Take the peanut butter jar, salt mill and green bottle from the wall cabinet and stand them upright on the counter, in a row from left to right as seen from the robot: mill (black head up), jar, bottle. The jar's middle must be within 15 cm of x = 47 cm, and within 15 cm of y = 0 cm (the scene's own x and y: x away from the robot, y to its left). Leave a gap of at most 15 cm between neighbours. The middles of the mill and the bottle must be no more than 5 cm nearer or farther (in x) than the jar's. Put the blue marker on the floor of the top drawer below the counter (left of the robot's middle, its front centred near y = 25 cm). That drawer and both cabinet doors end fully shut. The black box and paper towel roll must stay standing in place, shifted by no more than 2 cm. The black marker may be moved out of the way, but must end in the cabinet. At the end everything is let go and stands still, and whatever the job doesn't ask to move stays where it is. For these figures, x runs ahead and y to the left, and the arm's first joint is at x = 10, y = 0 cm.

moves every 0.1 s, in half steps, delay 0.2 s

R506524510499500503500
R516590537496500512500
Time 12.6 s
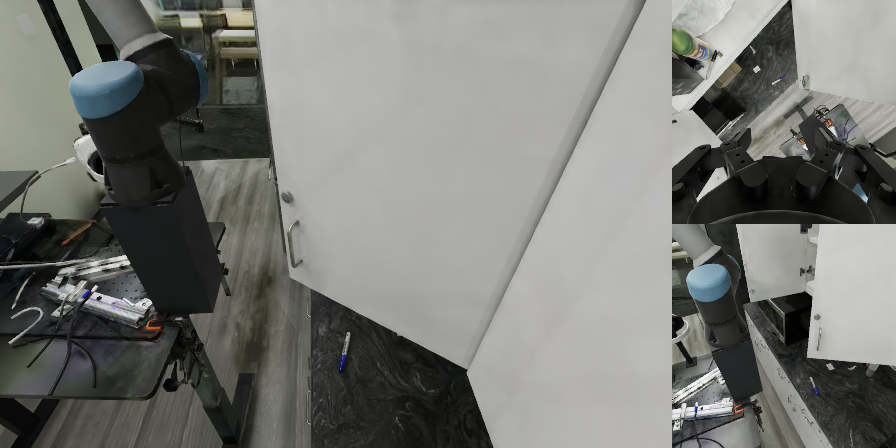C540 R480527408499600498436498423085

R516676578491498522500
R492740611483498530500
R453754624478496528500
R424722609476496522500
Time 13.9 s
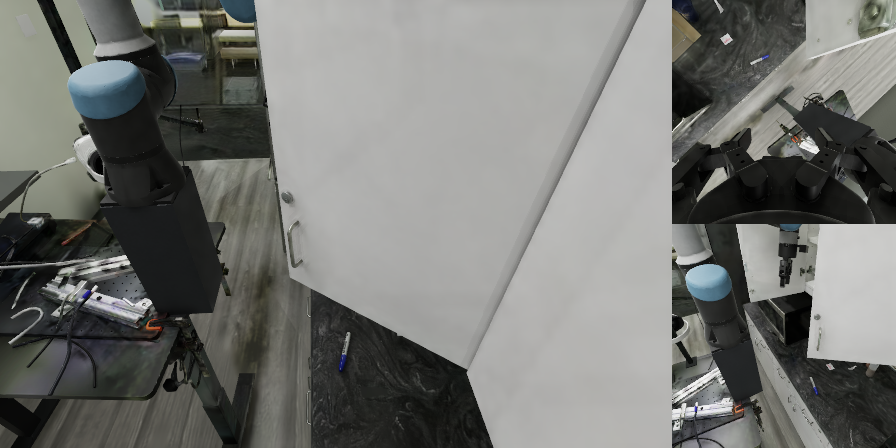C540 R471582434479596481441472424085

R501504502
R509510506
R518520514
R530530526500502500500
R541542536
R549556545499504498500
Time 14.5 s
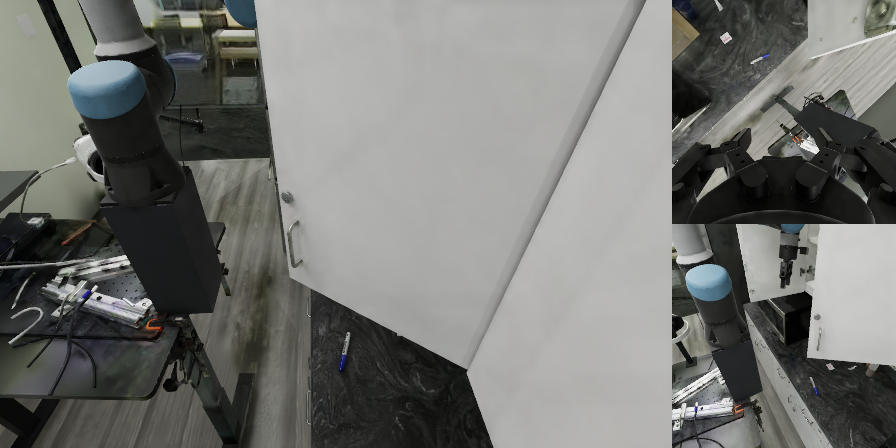C540 R473585436478596481441472424085

R554572551499504498500
R553588561497506499500
R551604570
R546620577498504501500
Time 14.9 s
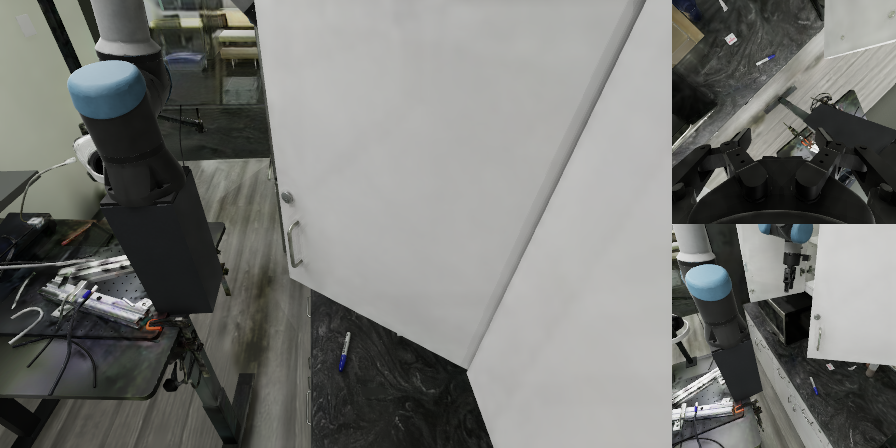C540 R481596443478596481439471426085

R538638583500504500500
R525656586498506501500
R509672586498506501500
R492684585498506501500
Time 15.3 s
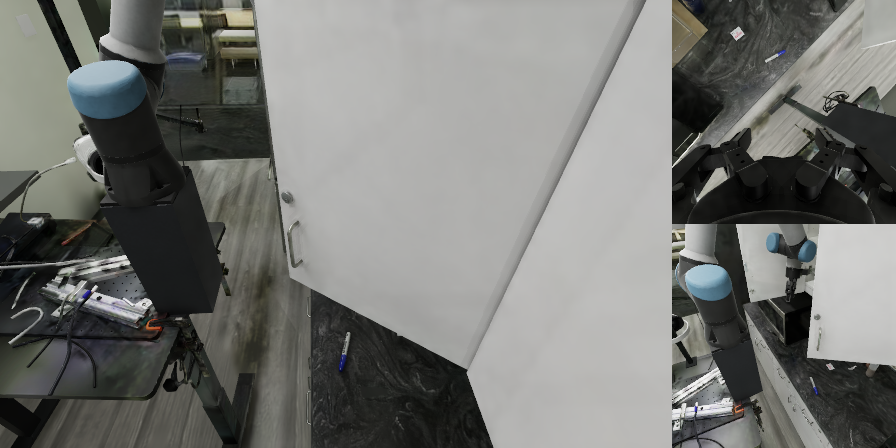C540 R488618457477595481438470428085

R474694583497506499500
R454702576496506500500
R436708567496506500500
R416708555497506502500
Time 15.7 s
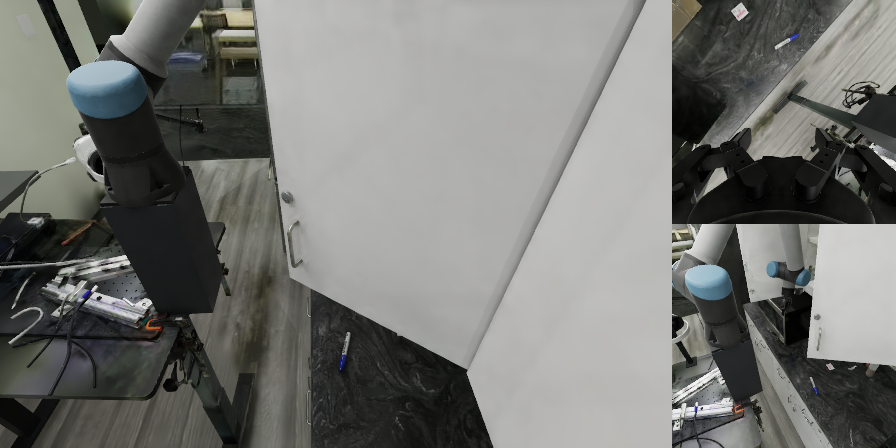C540 R486651471476595480435469431085

R401706541496506500500
R387698526496506500500
R377690511496506500500
R370676497497506499500
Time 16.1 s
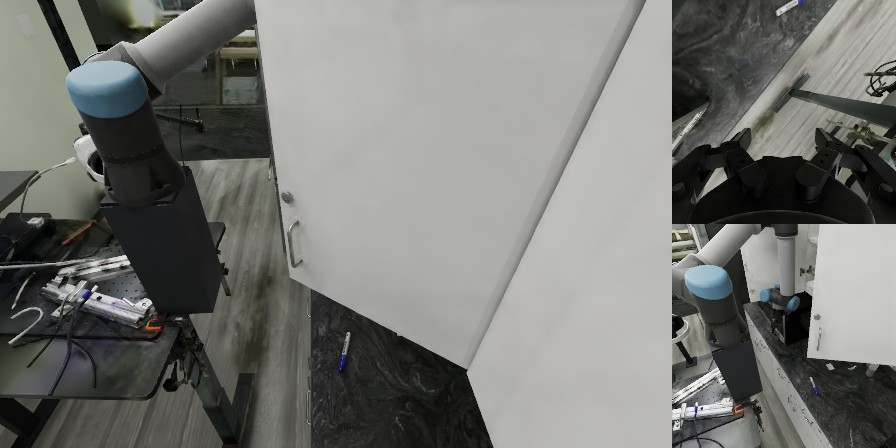C540 R470688480474594478433466434085

R369662483496506500500
R373644474
R380628467497504502500
R389608463
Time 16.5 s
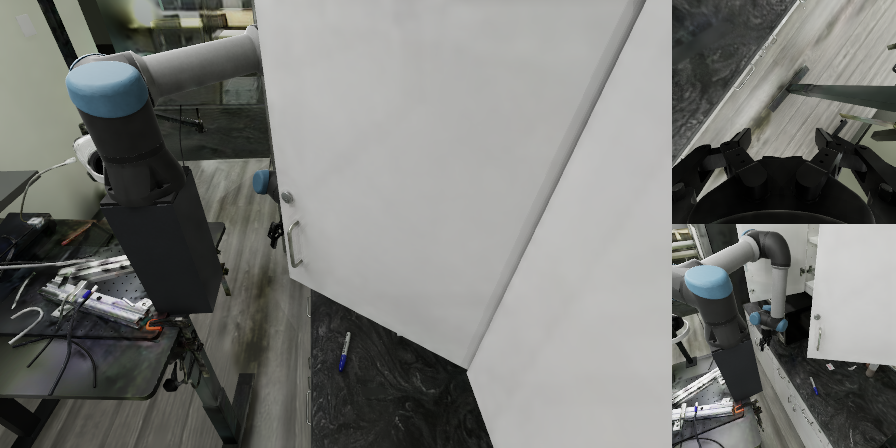C540 R447719479473593476430464438085

R404590464497504499500
R421570469
R442550475
R464530485498500501500
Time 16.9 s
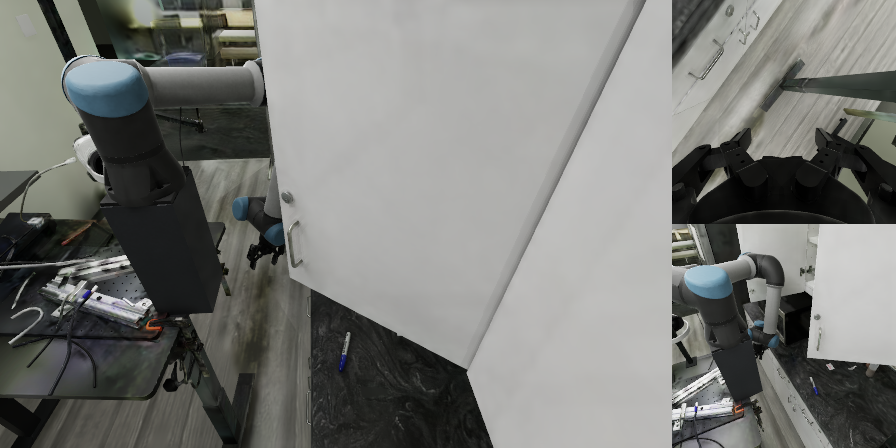C540 R428738472472593475429463440085

R484514493
R498504501
R501502502
hold
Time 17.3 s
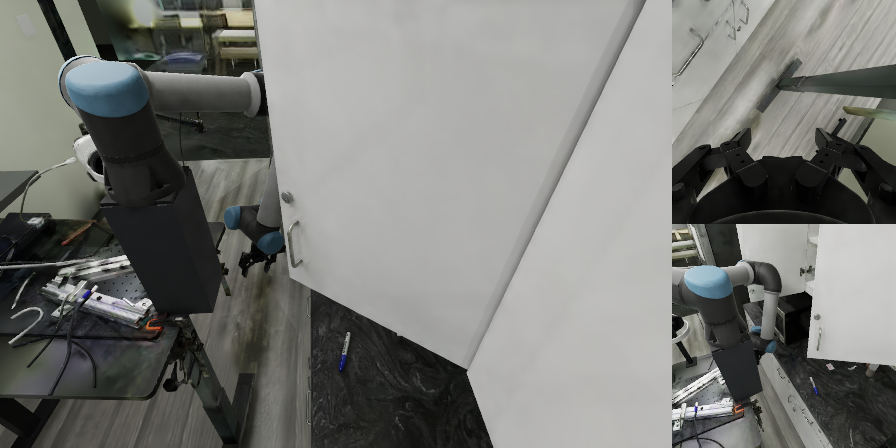C540 R422743470472592474429462440085

hold
R506508501501502497500
R519530504498506489500
R539560509496510479500
R557590512493516467500
R571608512495522458500
R578618512495528451500
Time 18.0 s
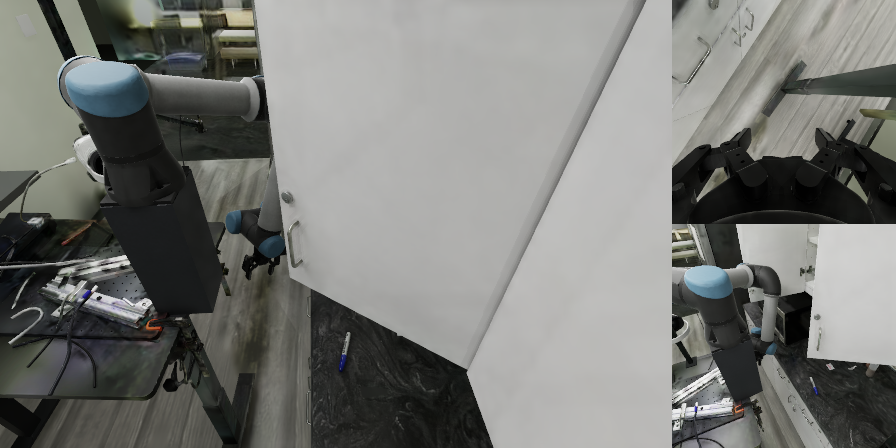C540 R427750471479594474424467444085

R581618513499530446500
R577612510502534442500
R571602505506536442500
R564586500509538443500
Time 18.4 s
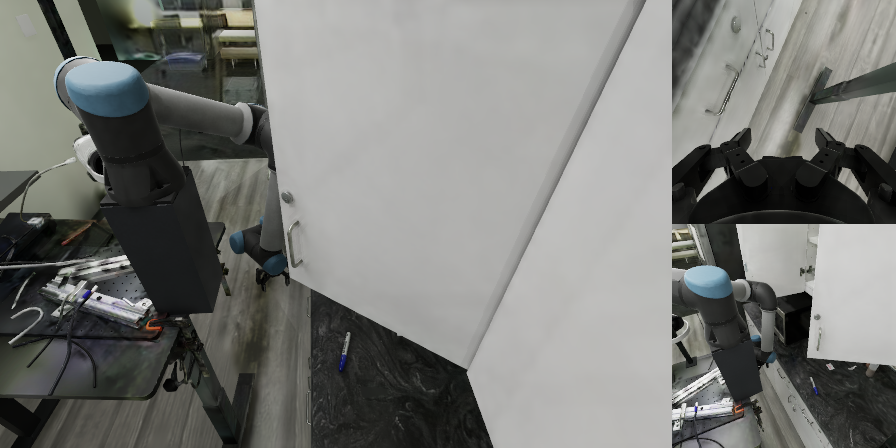C540 R441770473504596474409492459085

R554568496513534445500
R543550494514532451500
R532536491515526460500
R521524492512522471500
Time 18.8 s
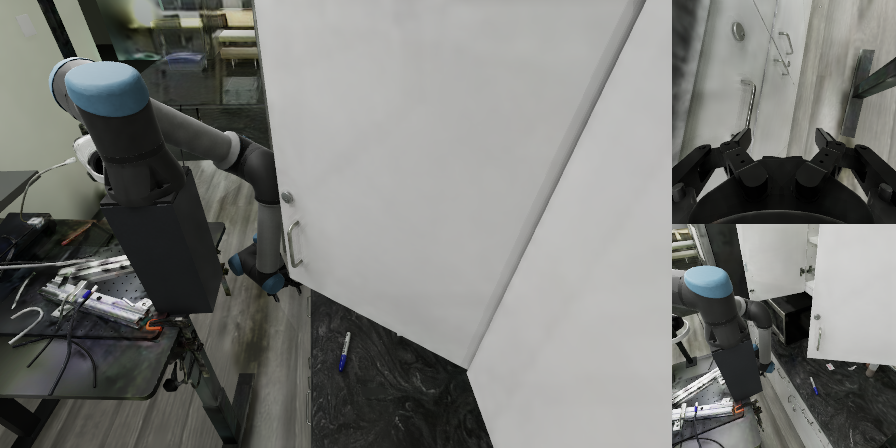C540 R452785474531592475406527481085

R510512494507512481500
R503504498504506491500
hold
hold
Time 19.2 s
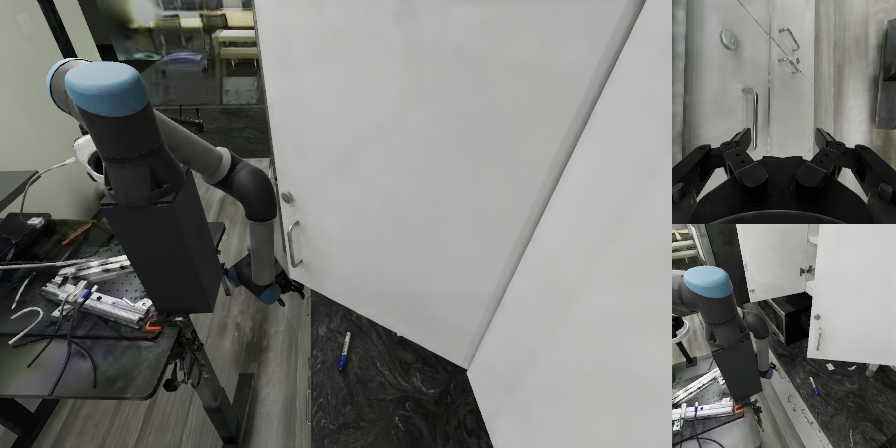C540 R456789472544587477410544494085

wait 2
R511508498
R518516495
R524524492
R519522493
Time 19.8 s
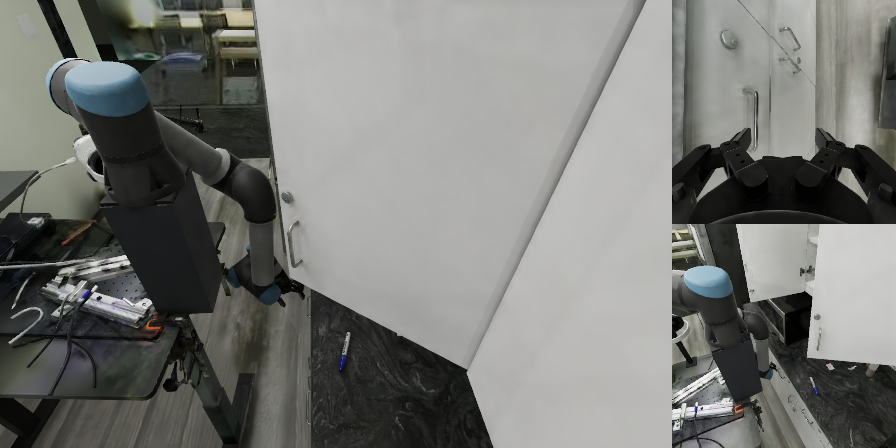C540 R457790472545586477411545495085

R516522492
R515520493
R514522491
R512522493
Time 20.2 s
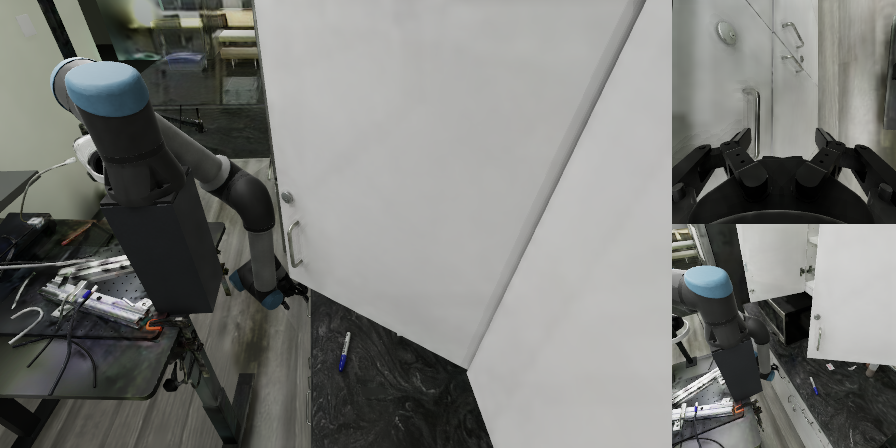C540 R461794471545586477411545495085

R505522492
R496520493497502502500
R481512493
R472506494494502502500
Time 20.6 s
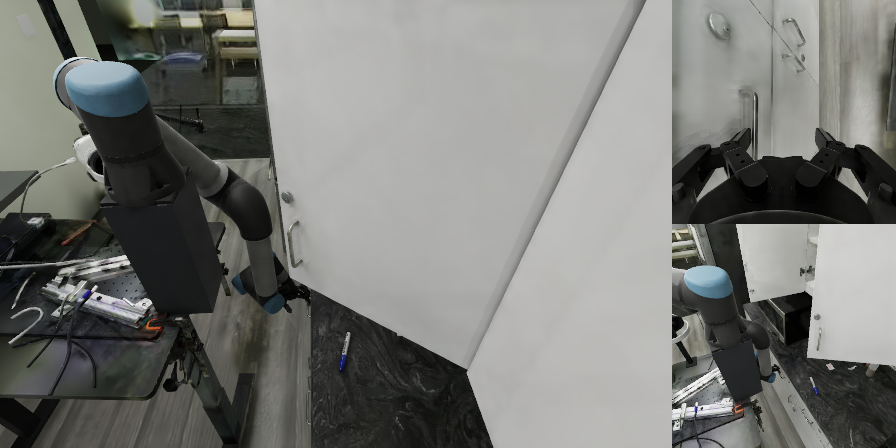C540 R462797470545586477411545495085

R464502495494502502500
R464502495492504503500
R465502496492504503500
R465502496494502502500
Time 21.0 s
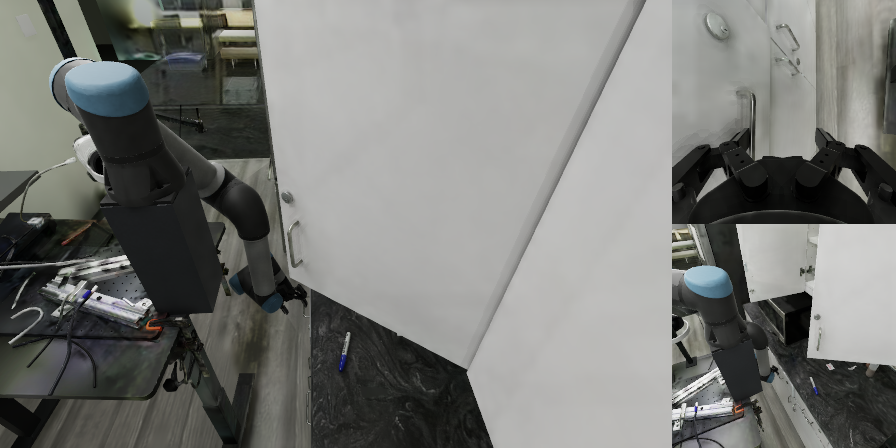C540 R459798469545586474411545495085

R465500496493502500500
R470500498
R470500498494504502500
R470500498494502502500
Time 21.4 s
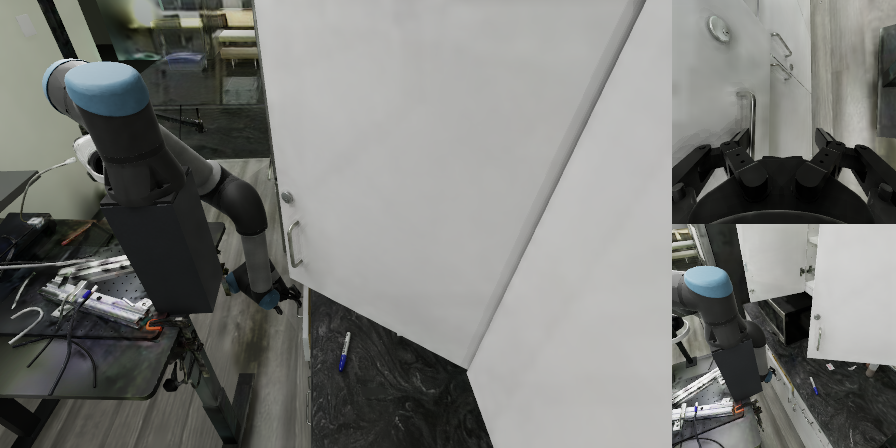C540 R452798469544585470411544495085

R465498496494502502500
R466500498494502502500
R466500498494504502500
R466500498494504502500
